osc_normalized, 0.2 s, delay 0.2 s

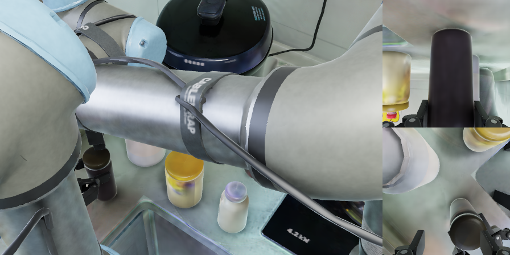R 448 156 168, 1 0 -100, -99 -17 0, 66. L 418 168 93, 63 -71 -31, 74 67 -1, 53. Camera -119 -4 799, 67 -2 -74, -3 -100 0

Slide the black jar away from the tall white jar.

[-0.004, 0.000, 0.009, 0.000, 0.000, 0.000, -0.50, -0.034, 0.014, -0.006, 0.000, 0.000, 0.000, 0.71]
